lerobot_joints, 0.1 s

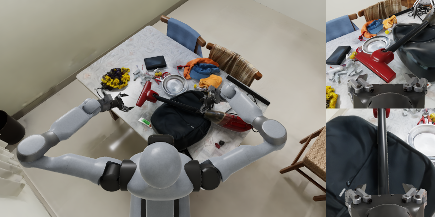R joints -122 -30 77 88 58 -22 -58, 512 -254 133, 15 48 -86, 95 -31 0, 90. L joints 92 19 -47 -111 -71 7 24, 510 196 209, 50 -64 -59, -86 -47 -21, 90. Camera -169 1 1318, 49 -1 -87, 0 -100 1
{"right_j1.pos": -122.2, "right_j2.pos": -29.7, "right_j3.pos": 77.4, "right_j4.pos": 88.5, "right_j5.pos": 57.8, "right_j6.pos": -22.1, "right_j7.pos": -57.6, "right_grip.pos": 100, "left_j1.pos": 91.7, "left_j2.pos": 19.2, "left_j3.pos": -46.5, "left_j4.pos": -111.1, "left_j5.pos": -70.7, "left_j6.pos": 6.8, "left_j7.pos": 24.2, "left_grip.pos": 100}

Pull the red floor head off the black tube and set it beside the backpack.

{"right_j1.pos": -122.2, "right_j2.pos": -29.7, "right_j3.pos": 77.4, "right_j4.pos": 88.5, "right_j5.pos": 57.8, "right_j6.pos": -22.1, "right_j7.pos": -57.6, "right_grip.pos": 100, "left_j1.pos": 100.1, "left_j2.pos": 31.5, "left_j3.pos": -52.4, "left_j4.pos": -103.5, "left_j5.pos": -73.2, "left_j6.pos": 3.0, "left_j7.pos": 29.8, "left_grip.pos": 100}
